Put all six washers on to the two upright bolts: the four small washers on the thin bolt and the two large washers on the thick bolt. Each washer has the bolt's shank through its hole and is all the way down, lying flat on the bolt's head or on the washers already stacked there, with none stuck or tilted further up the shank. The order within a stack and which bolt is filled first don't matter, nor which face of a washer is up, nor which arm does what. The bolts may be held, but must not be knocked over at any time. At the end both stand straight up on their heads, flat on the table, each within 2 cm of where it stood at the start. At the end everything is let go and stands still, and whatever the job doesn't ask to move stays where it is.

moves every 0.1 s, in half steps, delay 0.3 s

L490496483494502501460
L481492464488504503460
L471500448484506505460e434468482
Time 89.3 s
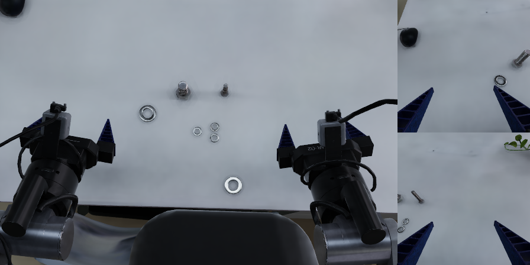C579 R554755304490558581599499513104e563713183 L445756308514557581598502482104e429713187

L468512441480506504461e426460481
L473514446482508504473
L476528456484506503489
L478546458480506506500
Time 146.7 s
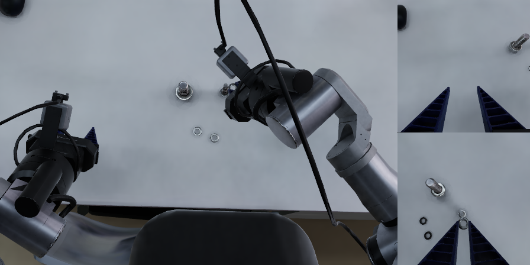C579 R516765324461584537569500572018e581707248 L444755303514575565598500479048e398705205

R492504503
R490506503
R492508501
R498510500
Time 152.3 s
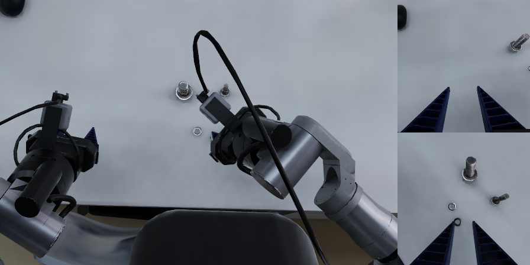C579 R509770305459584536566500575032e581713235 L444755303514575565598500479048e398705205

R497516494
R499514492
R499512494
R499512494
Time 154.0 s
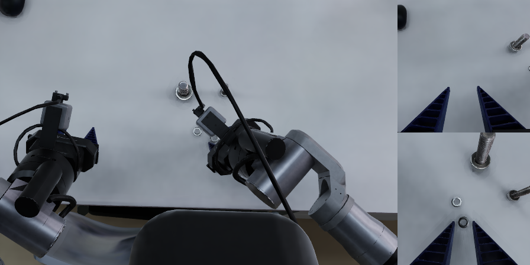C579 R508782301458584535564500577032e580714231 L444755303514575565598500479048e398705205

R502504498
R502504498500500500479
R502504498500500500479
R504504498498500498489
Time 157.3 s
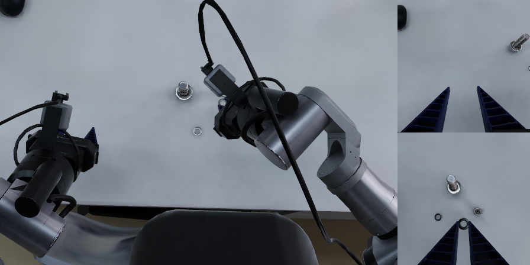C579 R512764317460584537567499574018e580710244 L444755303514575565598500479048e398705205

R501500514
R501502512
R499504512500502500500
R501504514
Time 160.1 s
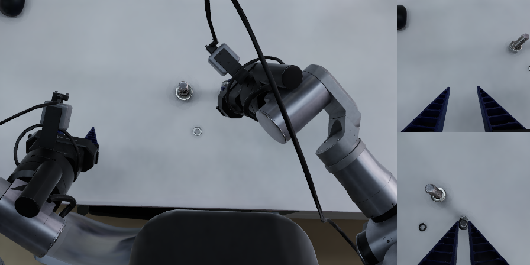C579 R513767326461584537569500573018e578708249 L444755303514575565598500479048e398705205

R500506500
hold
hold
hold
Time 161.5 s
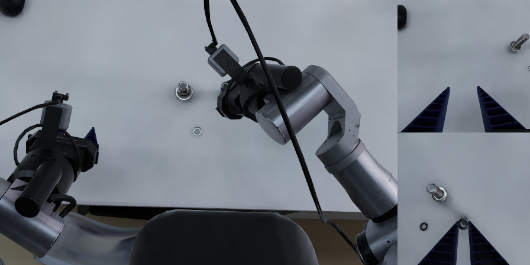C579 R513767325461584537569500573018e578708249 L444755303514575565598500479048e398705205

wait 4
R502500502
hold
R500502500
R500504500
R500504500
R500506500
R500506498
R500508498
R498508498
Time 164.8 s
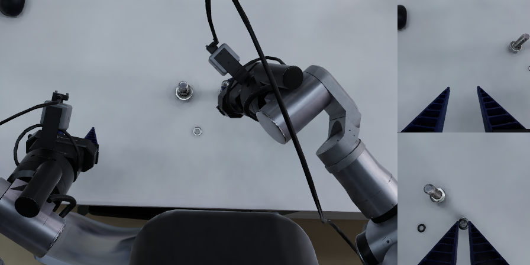C579 R514767326461584538569500572018e578708249 L444755303514575565598500479048e398705205

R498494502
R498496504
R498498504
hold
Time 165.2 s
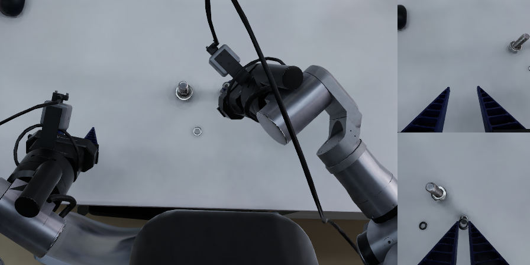C579 R514767325461584537569500573018e578708249 L444755303514575565598500479048e398705205

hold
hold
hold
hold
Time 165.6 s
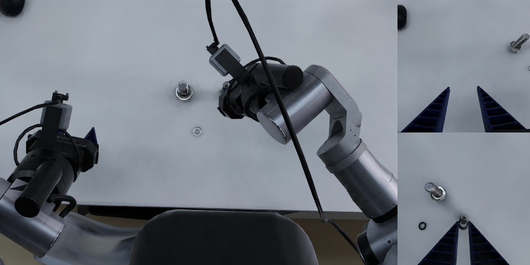C579 R514767325461584537569500573018e578708249 L444755303514575565598500479048e398705205

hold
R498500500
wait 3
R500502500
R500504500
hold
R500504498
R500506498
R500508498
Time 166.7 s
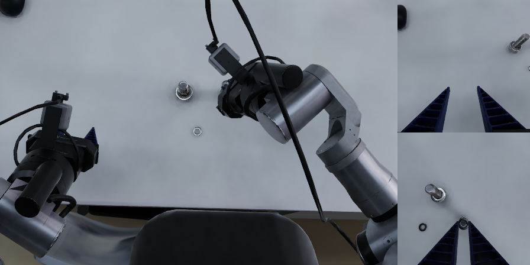C579 R514767326461584537569500572018e578708249 L444755303514575565598500479048e398705205

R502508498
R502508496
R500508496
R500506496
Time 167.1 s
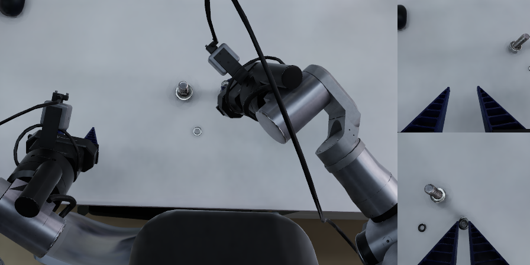C579 R513767326461584538569500573018e577708249 L444755303514575565598500479048e398705205

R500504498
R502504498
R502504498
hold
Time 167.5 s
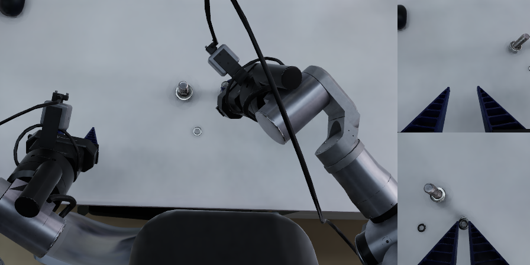C579 R513768326461584537569500573018e577708249 L444755303514575565598500479048e398705205

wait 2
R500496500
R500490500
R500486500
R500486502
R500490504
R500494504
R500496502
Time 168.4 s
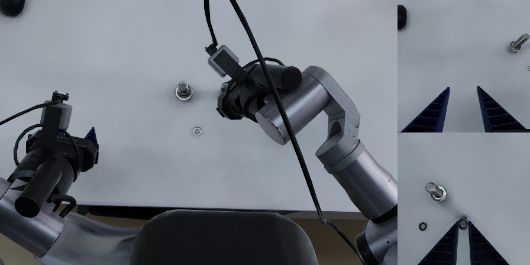C579 R513768325461584537569500573018e577708249 L444755303514575565598500479048e398705205

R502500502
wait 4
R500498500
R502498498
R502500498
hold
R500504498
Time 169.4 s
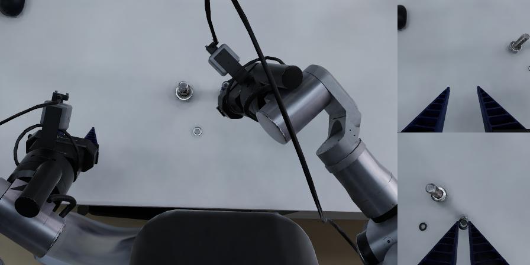C579 R514767326461584537569500573018e578708249 L444755303514575565598500479048e398705205

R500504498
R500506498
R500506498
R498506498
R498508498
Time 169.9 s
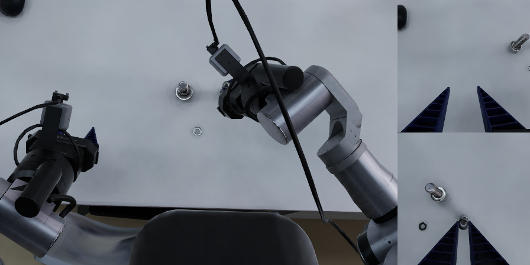C579 R514767325461584537569500573018e578708249 L444755303514575565598500479048e398705205

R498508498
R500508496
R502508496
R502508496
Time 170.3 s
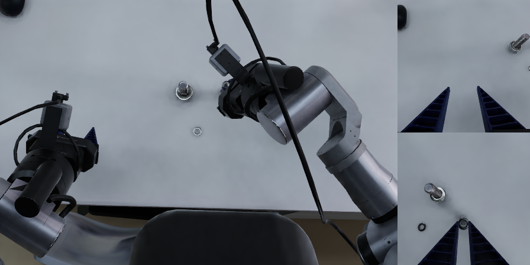C579 R514767326460584538569500572018e578708249 L444755303514575565598500479048e398705205

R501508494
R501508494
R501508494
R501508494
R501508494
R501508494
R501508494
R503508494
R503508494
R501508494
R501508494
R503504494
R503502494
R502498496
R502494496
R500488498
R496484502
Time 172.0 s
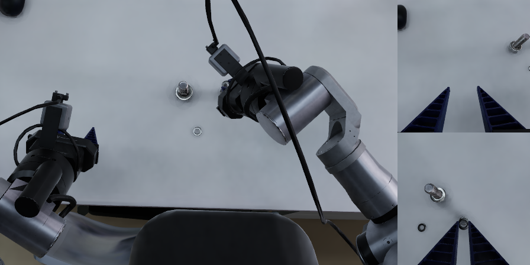C579 R514767326461584538569500573018e578708249 L444755303514575565598500479048e398705205

R496488504
R498496504
R498502502
R498504502
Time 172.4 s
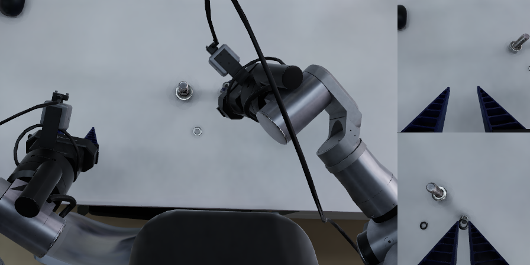C579 R514766325461584537569500573018e578708249 L444755303514575565598500479048e398705205

hold
hold
hold
hold
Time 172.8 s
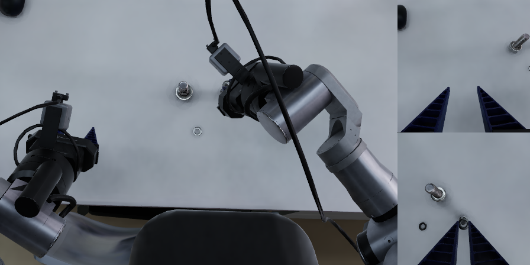C579 R514767326461584537569500572018e578708249 L444755303514575565598500479048e398705205

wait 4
R498500500
hold
R498502500
hold
R500504500
R500504500
R500506500
R502506500
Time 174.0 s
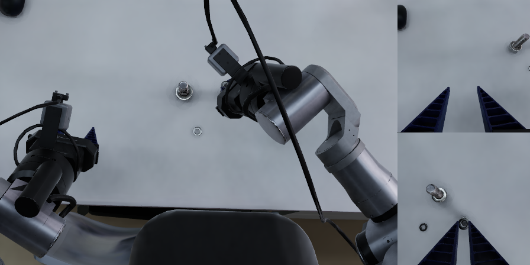C579 R513767326461584537569500573018e577708249 L444755303514575565598500479048e398705205

R504506500
R504506500
R502508500
R502508500
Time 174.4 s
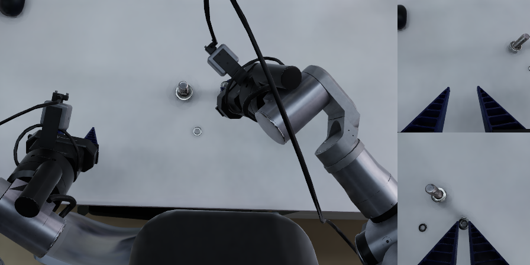C579 R513768326461584537569500573018e577708249 L444755303514575565598500479048e398705205

R502506500
hold
hold
hold
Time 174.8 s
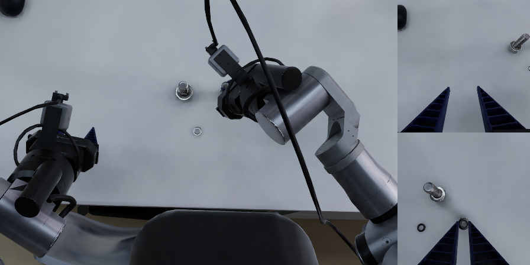C579 R513769326461584537569500573018e577709249 L444755303514575565598500479048e398705205

hold
R500506498
R500512500
R500518500
R500520500
R500522498
R502522500
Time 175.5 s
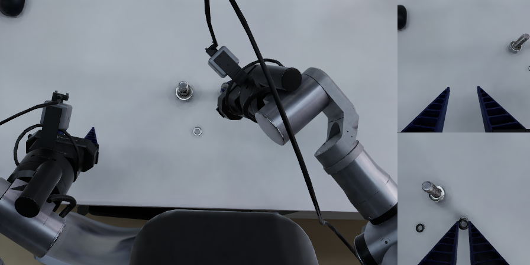C579 R513770326461584537569500573018e577709248 L444755303514575565598500479048e398705205

R502522500
R502522500
R500518498
R500514498
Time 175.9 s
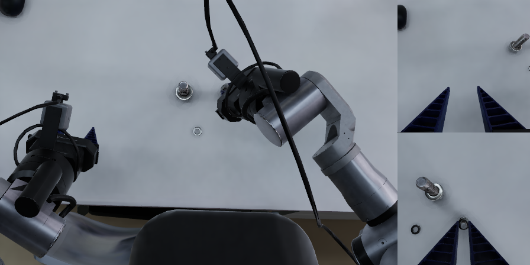C579 R513775326461584537569500573018e576710248 L444755303514575565598500479048e398705205

R500510500500500500515
R502508500500500500515
R502500500500500500510
R500492500
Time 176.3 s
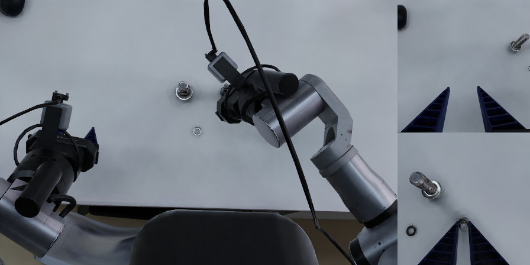C579 R513778326461584537569500573020e575710247 L444755303514575565598500479048e398705205

R500472500
R502454502
R501436506
R499430506
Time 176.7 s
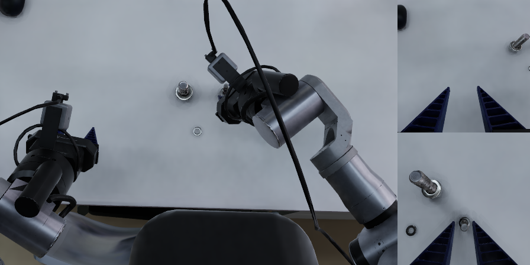C579 R513778325461584537569500573032e576710247 L444755303514575565598500479048e398705205

R487444487502496502500
R477458470502494502500
R467482449500492500500
R463496443500490500500
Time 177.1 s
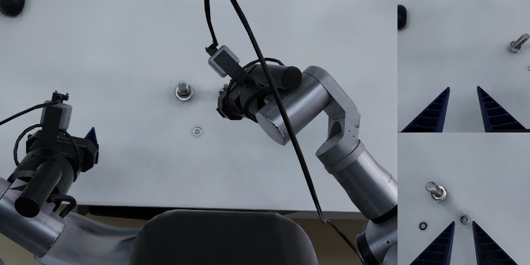C579 R513766325461584537568500573032e578708249 L444755303514575565598500479048e398705205

R465502449500492500500
R472520456500494500500
R474536458500492500500
R478540462498492500500
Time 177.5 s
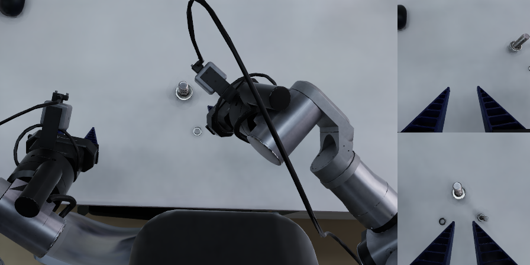C579 R507763316458584535565500576032e578709246 L444755303514575565598500479048e398705205

R488522479
R495522488
R493524491500496500500
R495528486
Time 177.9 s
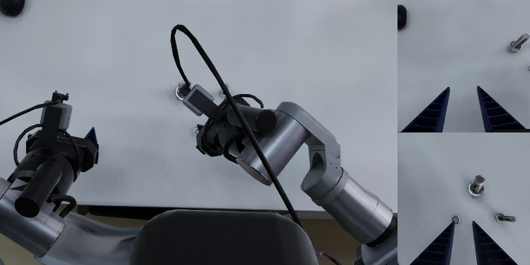C579 R502769308456584533560500580032e577712242 L444755303514575565598500479048e398705205

R495520492e491508487
R497518492500498500500e491508489
R498514496
R500512496
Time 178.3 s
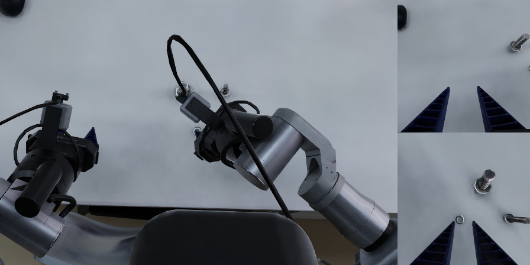C579 R500773306456584532559500581032e576713240 L444755303514575565598500479048e398705205

R498512496500498500500
R497512494
R497510494
R498506496
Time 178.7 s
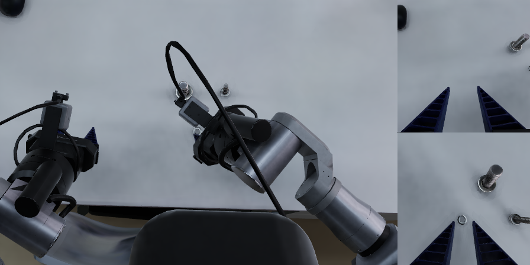C579 R500776305455584532558500582032e575714238 L444755303514575565598500479048e398705205

hold
hold
hold
R500506502
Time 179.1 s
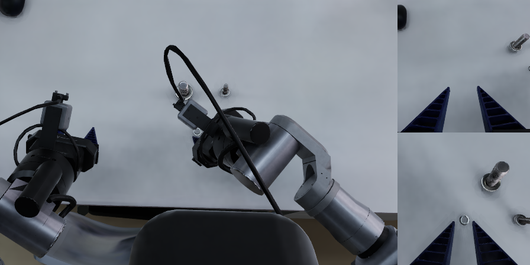C579 R499778304455584531557500582032e575715238 L444755303514575565598500479048e398705205

R500510500
R498518500
R498524502
R500520502
R502512500
R500506500
